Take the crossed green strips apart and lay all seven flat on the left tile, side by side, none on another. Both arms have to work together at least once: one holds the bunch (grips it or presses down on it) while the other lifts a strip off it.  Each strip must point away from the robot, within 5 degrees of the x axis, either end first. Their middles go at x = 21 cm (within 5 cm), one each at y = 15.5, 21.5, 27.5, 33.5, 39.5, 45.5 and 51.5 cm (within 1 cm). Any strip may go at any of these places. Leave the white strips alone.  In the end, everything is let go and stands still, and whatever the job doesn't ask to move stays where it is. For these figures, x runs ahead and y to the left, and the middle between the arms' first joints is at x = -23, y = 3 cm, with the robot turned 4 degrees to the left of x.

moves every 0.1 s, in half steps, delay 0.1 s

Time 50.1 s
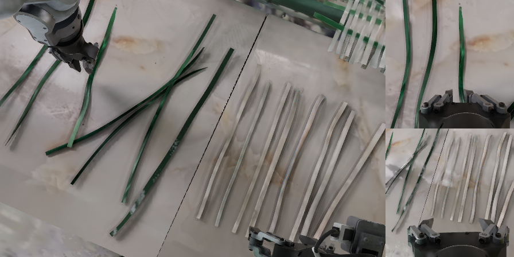C573 R531700270480589540595527487089e611608179 L445732354499600501596501473022e390596313

L508514504
L505514502e518494508
L503514501e521492509
L499508503
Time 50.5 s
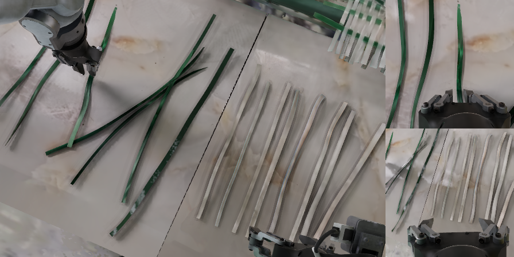C573 R531700270480589540595527487089e611608179 L446735354499600501596501473022e393597314

L499506503
L503508501
L502508499
L500508500e515492505
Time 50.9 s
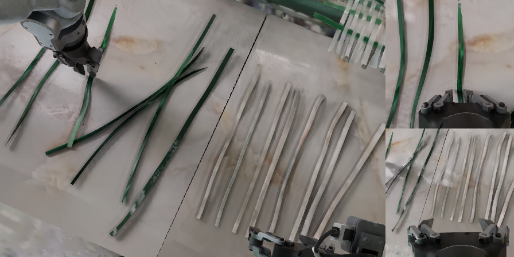C573 R531700270480589540595527487089e611608179 L446736354499600501596501473022e395597315

L500504500500498500478e515488507
L500504500500498500478
L496504501500500500487
L498502501500500500492
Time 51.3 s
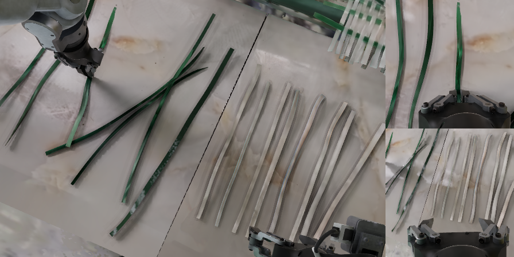C573 R531700270480589540595527487089e611608179 L446737354500600501596501474009e396596315

L497502499501500502492
L497502499501500502492
hold
hold
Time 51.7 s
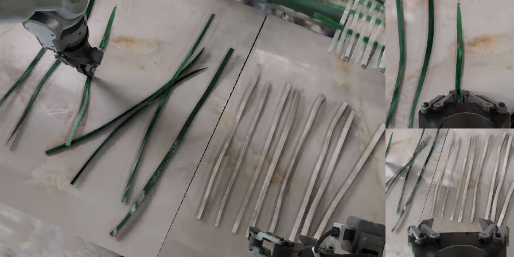C573 R531700270480589540595527487089e611608179 L446737354499600502596501474009e397596315

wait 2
L499500498
L499498498
L491498504500510500492
L488498509499518498492
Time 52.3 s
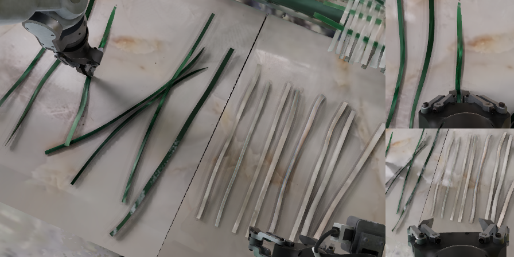C573 R531700270480589540595527487089e611608179 L446737354499600502596501472009e397595315

L489498511500514500492e513482506
L489498511500512500492e522478507
L490498512501516502492
L486498514501516502492
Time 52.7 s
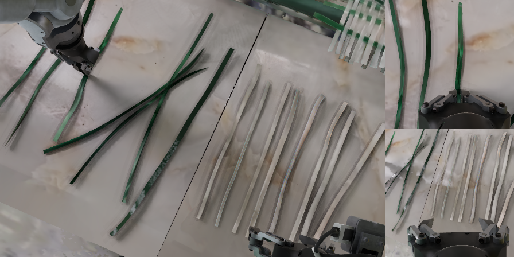C573 R531700270480589540595527487089e611608179 L444737356500600501592501461009e399593316

L493498509500510500492
L493498509500506500492e526478507
L491498510500508500492e533472509
L489498511501506502492
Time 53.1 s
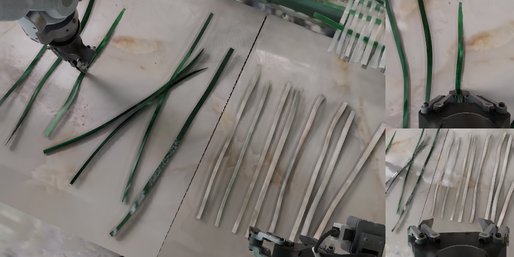C573 R531700270480589540595527487089e611608179 L443737357500600501589500454009e401591317

L492498507
L500498504
hold
hold
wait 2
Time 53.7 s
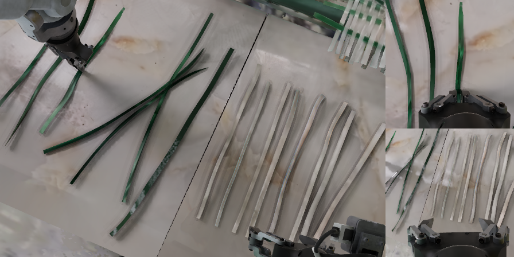C573 R531700270480589540595527487089e611608179 L441737358499600501588501453009e403589317

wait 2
L506500498
L509500496500496500492
L507500497500496500514
L506500498501500497510e514490503
L503500497500500500508e514490503
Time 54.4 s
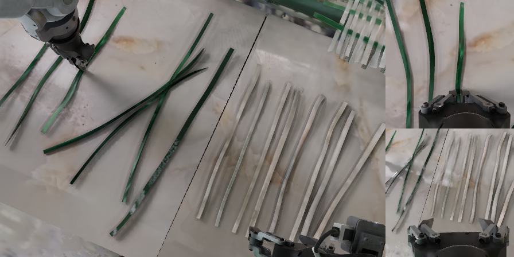C573 R531700270480589540595527487089e611608179 L442737358499600501589501455014e404589318

hold
hold
hold
hold
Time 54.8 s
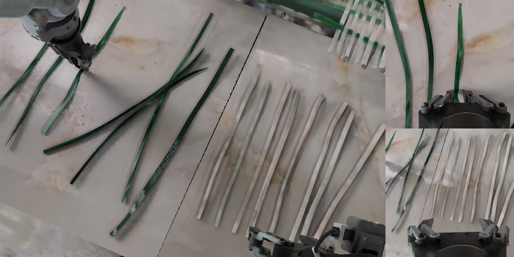C573 R531700270480589540595527487089e611608179 L443736358499600501589501454018e405588318

L499482496
L499460496
L514450474501514497500
L525454448501526497500e509436490
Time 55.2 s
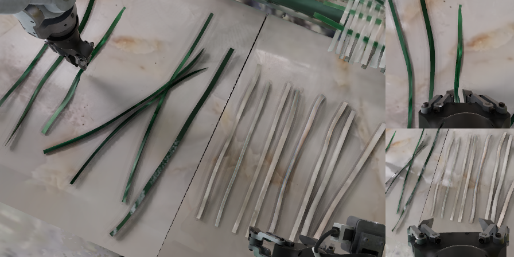C573 R531700270480589540595527487089e611608179 L443732357499600502588502453018e404584317

L533474423497534499500e531442497
L528490427499538503500
L515500454498520501500
L518500452498520501500
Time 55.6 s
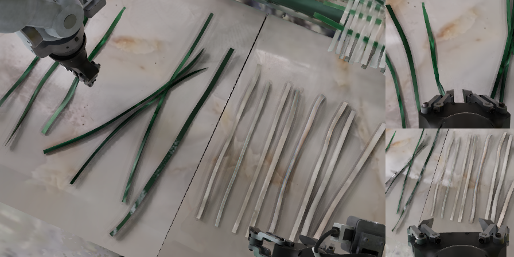C573 R531700270480589540595527487089e611608179 L448727345500600501576501435018e407575316

L522500451500528500500e544472503
L519500454500522500500e550470503
L508502465501516502500
L509506467500516500500
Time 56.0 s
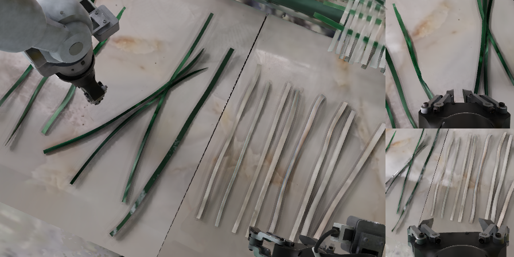C573 R531700270480589540595527487089e611608179 L452728336500600502566501424018e413572316

L514506465498516501500
L510506470498512501500e537488503
L507504480500508500500e539486500
L503504484
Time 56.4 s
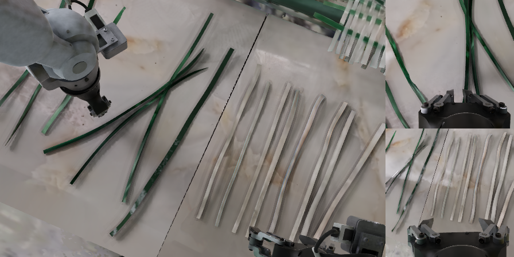C573 R531700270480589540595527487089e611608179 L454729331500600501558501419018e417571317

L503504486500504500500
L505504485
L505504485500504500500
L506506487e526496501
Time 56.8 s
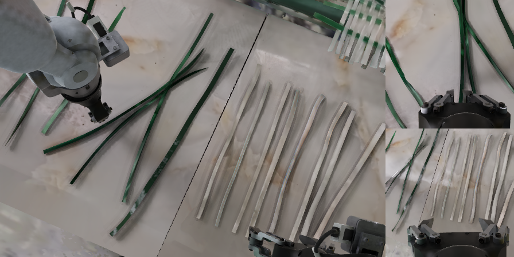C573 R531700270480589540595527487089e611608179 L455730328500600502556501417018e420570317

L508506486500504500500e528496500
L501502491
L499500496
hold
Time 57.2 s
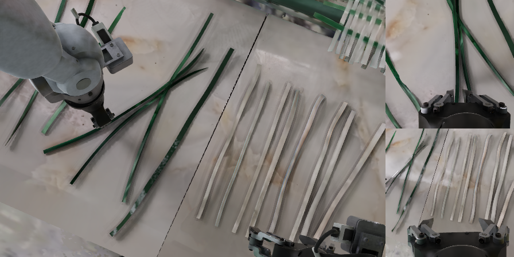C573 R531700270480589540595527487089e611608179 L456730326500600501554501416018e423570317

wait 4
L501510502
L501518504
L501520504
L504516505
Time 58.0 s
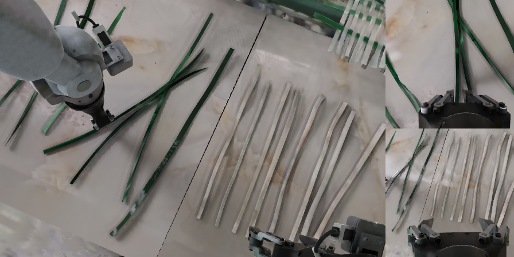C573 R531700270480589540595527487089e611608179 L456732326500600501554501416018e424571318

L503514503
L503514503
L503510503
L503508503
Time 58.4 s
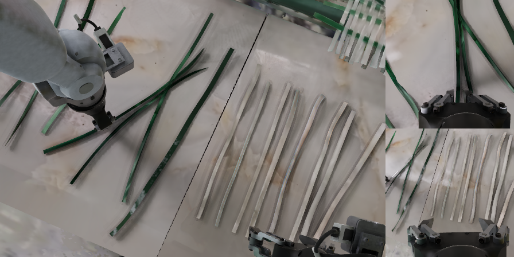C573 R531700270480589540595527487089e611608179 L456735326500600501554501416018e425574318

L503508503
L503508501
L503506501
L503506503500500500482
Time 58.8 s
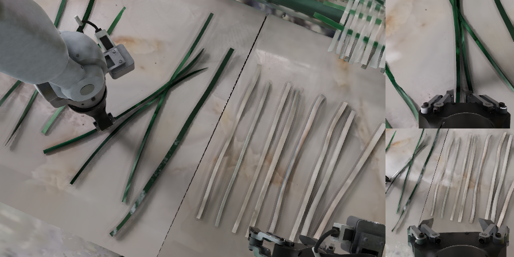C573 R531700270480589540595527487089e611608179 L456736326500600501554501416018e425575319

L501504504500500500482
L501502504500500500490
L501502502500500500495
L501502502500500500495
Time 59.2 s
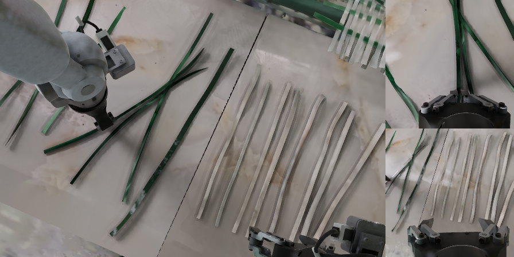C573 R531700270480589540595527487089e611608179 L456737327500600501554501416006e426575319

L500502500500500500495
L500500500
hold
L500498500
L497498503500488500495
L492498507500478500495
L487498511500470500495
L487500511500464500495
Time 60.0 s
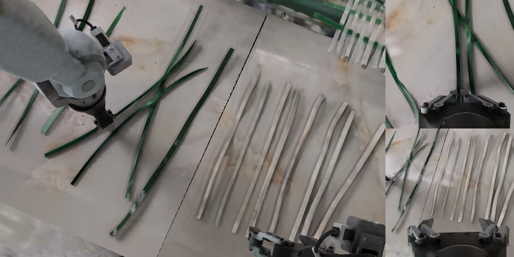C573 R531700270480589540595527487089e611608179 L455737327500600501563501422006e424576319

L489500511500462500495
L492500512500464500495
L496498508502478499495
L496498508502484499495e474508499
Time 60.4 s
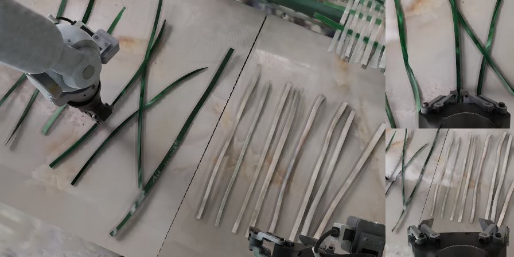C573 R531700270480589540595527487089e611608179 L453737329499600501580501440006e419577319

L495498504499480498495e467510497
L493500505499480498495
L495500508500486500495
L500500504500494500495
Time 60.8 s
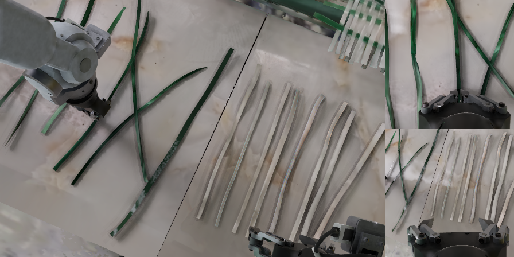C573 R531700270480589540595527487089e611608179 L451737330499600501587501450006e415578318

Le489504500
Le489504500
hold
hold
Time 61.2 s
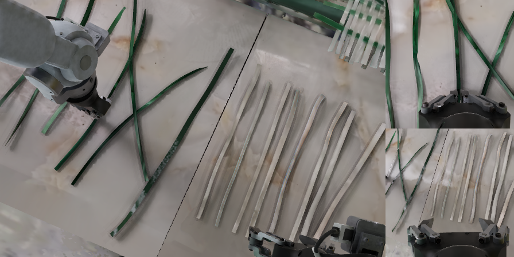C573 R531700270480589540595527487089e611608179 L451737331500600501588501452006e414579318

hold
L498498501500500500514
L498498501500500500510
L500498500500500500507
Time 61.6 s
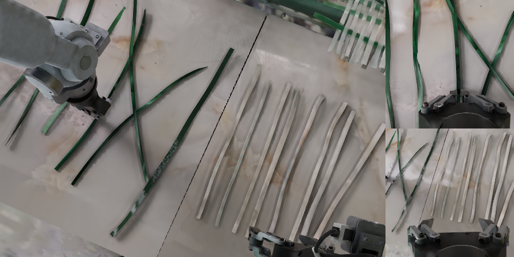C573 R531700270480589540595527487089e611608179 L451737331500600501588501452011e414579318

hold
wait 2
L500482500
L502466499500504500500
L517454494500516500504
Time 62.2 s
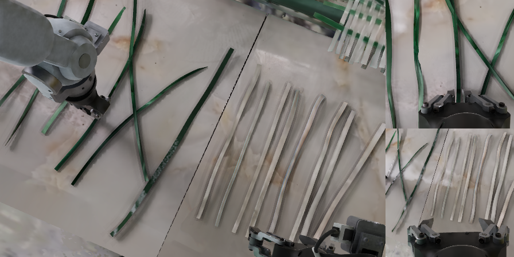C573 R531700270480589540595527487089e611608179 L451734331500600501587501451015e413577318

L529452485500526500500e499466492
L535474480500524500500e512484498
L534496483499516498500
L526506484500512500500
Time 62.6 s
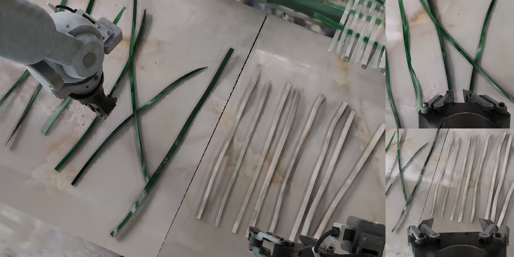C573 R531700270480589540595527487089e611608179 L457727329500600501579501439019e414572317

L520506486500510500500
L514504491500508500500
L511506494
L512508491500504500500e525500503
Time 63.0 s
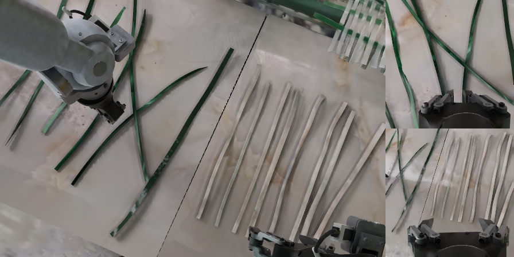C573 R531700270480589540595527487089e611608179 L460728327500600502575501434019e417573317

L512510493e529500504
L509510495498504501500
L507510495
L504508499500502500500
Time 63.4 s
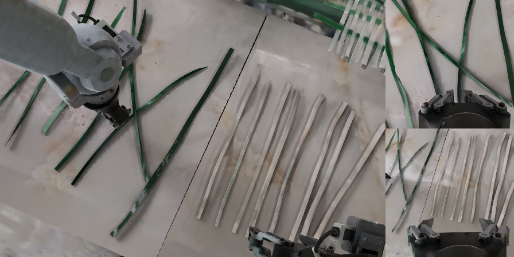C573 R531700270480589540595527487089e611608179 L462730325500600501574501432019e421573318

L504504499
hold
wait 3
L503512501
L503520501
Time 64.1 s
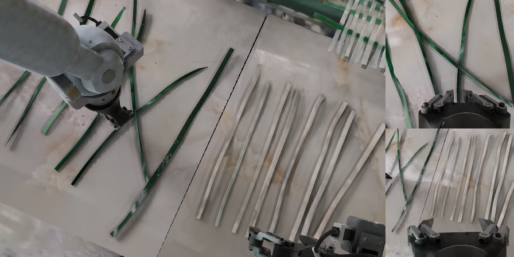C573 R531700270480589540595527487089e611608179 L463730325500600501573501432019e422574318

L503518501
L503516501
L501514504
L501514502
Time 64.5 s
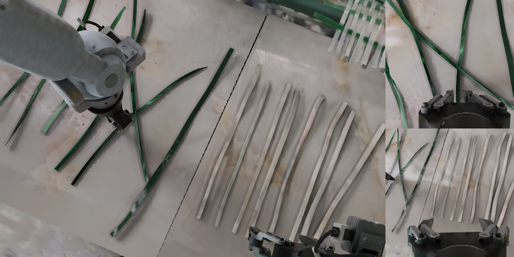C573 R531700270480589540595527487089e611608179 L463734325500600501573501432019e423577319

L501508502
L501508502
L501508504
L501508502
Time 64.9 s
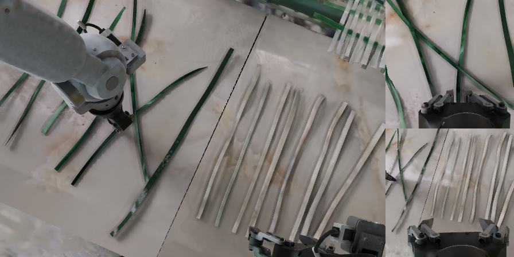C573 R531700270480589540595527487089e611608179 L463736325500600501573501432019e424578319

L501506502
L501504502500500500481
L501502504500500500481
L501502504500500500489
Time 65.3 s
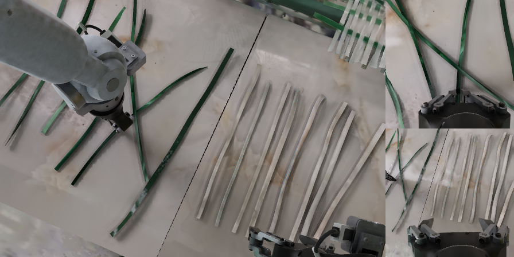C573 R531700270480589540595527487089e611608179 L463737325500600501573501432009e424579320

L501502502500500500495
L500500500500500500495
L500500500500500500495
hold
L500498500
L496498508500490500495
L491498516500480500495
L489500523502472499495
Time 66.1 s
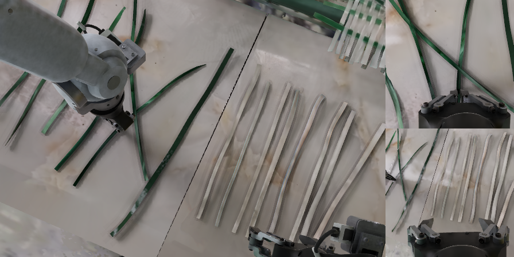C573 R531700270480589540595527487089e611608179 L463737326500600500576501435006e423579320

L491500521502472499495
L494500513500480500495
L495498515500482500495e463516499
L495498515502482499495e457522499
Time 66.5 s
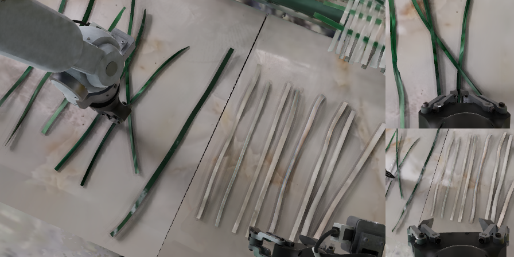C573 R531700270480589540595527487089e611608179 L461737329499600501586501449006e420580319

L497500510499486498495
L500500506499490498495
L495500510500490500495
L495500508501494502495e476514498
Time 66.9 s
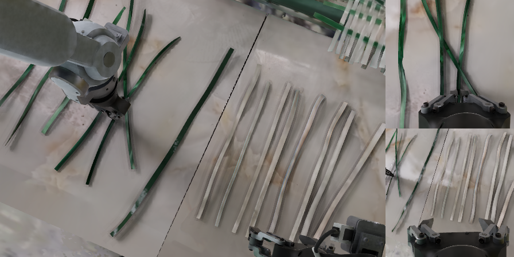C573 R531700270480589540595527487089e611608179 L460737331500600501590500457006e415583319

L498498505e478512498
hold
hold
hold
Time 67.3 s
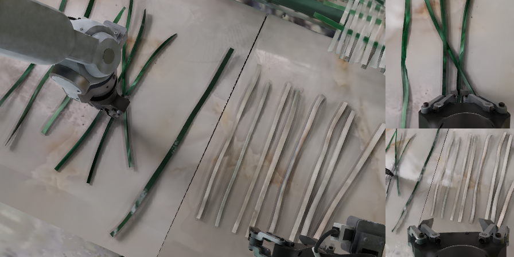C573 R531700270480589540595527487089e611608179 L460737331499600501591501459006e412585319

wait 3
L502500499500500500514
L502500499500500500510
L500500500500500500507
hold
hold
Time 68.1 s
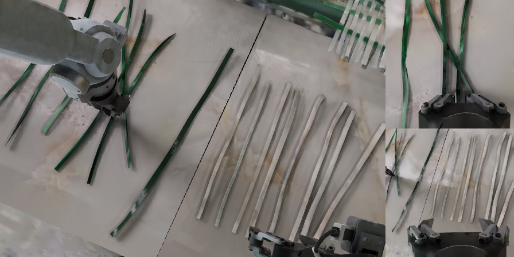C573 R531700270480589540595527487089e611608179 L460737331499600501591501459015e412584319

hold
L501478502
L501456504
L504456535509492496500e457486488
L503466559515486494500e451504489
L504478556513486495500
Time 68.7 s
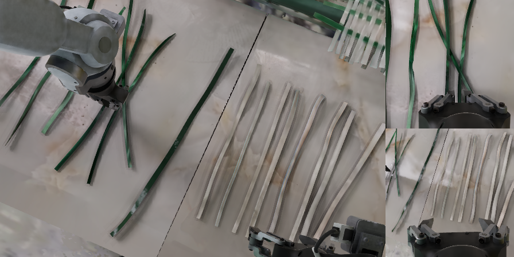C573 R531700270480589540595527487089e611608179 L460730336500600505592502461015e408582318

L509488563518484496500
L509494576523480493500e473530495
L502500557518484496500e466536496
L503504554517482494500
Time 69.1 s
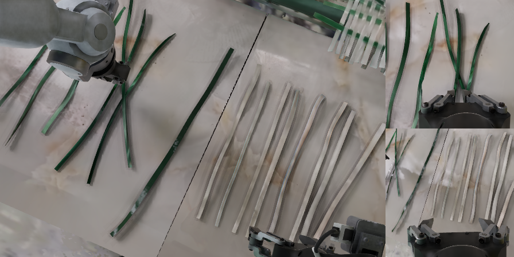C573 R531700270480589540595527487089e611608179 L461727348502598518596503472015e403584317

L508500567521480494500
L501500555516484496500
L502506544512488498500e484538497
L502508544512488498500e482544496
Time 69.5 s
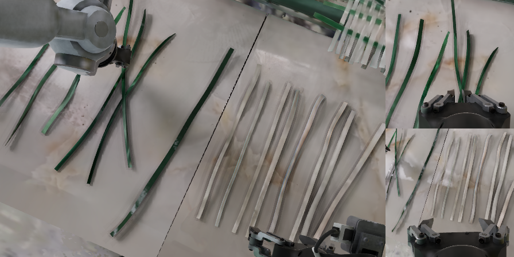C573 R531700270480589540595527487089e611608179 L462727359502596529599503484015e401589317

L502510540511488496500
L503506535509492496500
L502504527507494497500
L501504525506496498500
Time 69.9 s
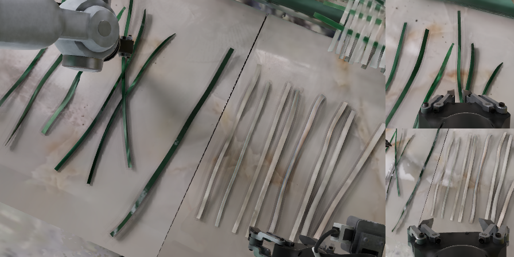C573 R531700270480589540595527487089e611608179 L462729366502593536600501490015e399595316

L501504521504496499500e495524498
L501504519e492526496
L499506515502496499500
L500504517
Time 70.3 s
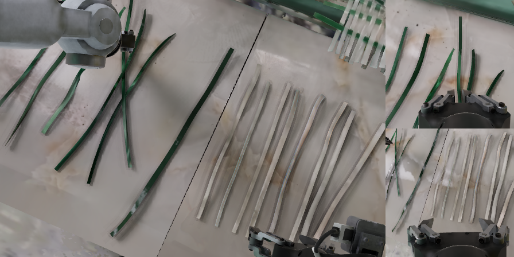C573 R531700270480589540595527487089e611608179 L463729369502592538600501492015e399598316

L500504517504498500500
L500502513
L498502507
L498500505e493510498
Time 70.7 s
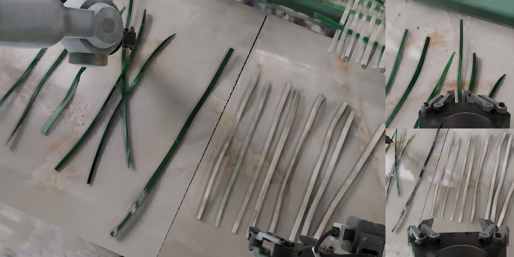C573 R531700270480589540595527487089e611608179 L463730372502592540600501493015e399599316

Le492510496
hold
hold
hold
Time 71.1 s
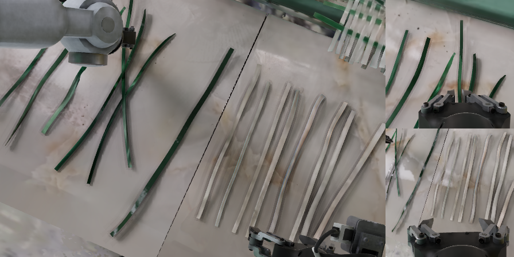C573 R531700270480589540595527487089e611608179 L463730372502592540600501494015e399600316

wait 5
L503512501
L504520500500498500500
L506520500
L504514500
L503514501
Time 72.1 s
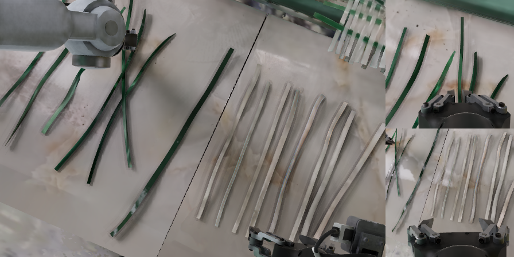C573 R531700270480589540595527487089e611608179 L463733372501592540600501494015e400602317

L503514501e499518498
L503508501e497516497
L502508499
L500508500
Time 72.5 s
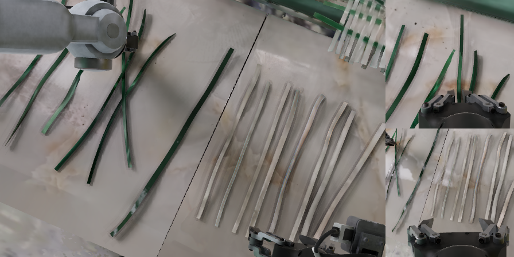C573 R531700270480589540595527487089e611608179 L463735372501592540600501494015e400605316

L502508499
L503506501
L502504499500500500485
L501504497500500500485
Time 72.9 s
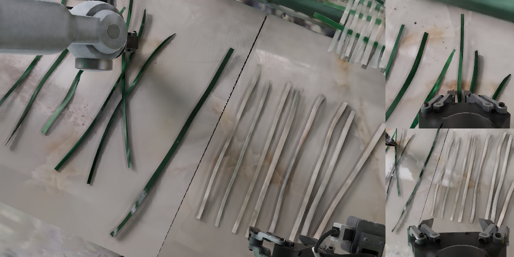C573 R531700270480589540595527487089e611608179 L463736373501592540600501495012e401605316

L501504497500500500492
L501504497500500500495
L499502498500500500495
L499502498500500500495
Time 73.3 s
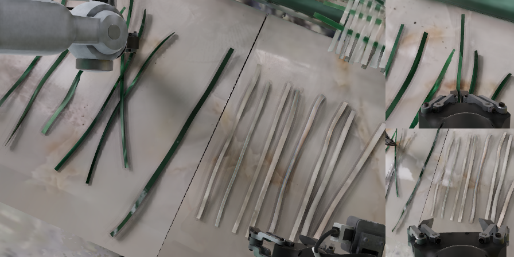C573 R531700270480589540595527487089e611608179 L463736373501592540600501495006e401605317

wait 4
L499490498
L499478498
L513478484500506500495
L528486472500512500495
